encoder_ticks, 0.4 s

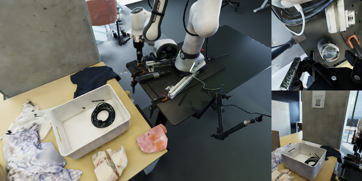R joints -31 4 -7 -165 -3 165 -6, 259 -205 174, -7 2 -100, 48 87 -1, 80. Camera 669 495 868, -28 -53 -80, -88 47 0
1696,2096,1967,174,2010,3929,1975,80

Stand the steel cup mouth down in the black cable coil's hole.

1686,2136,1985,175,2046,3978,1948,80
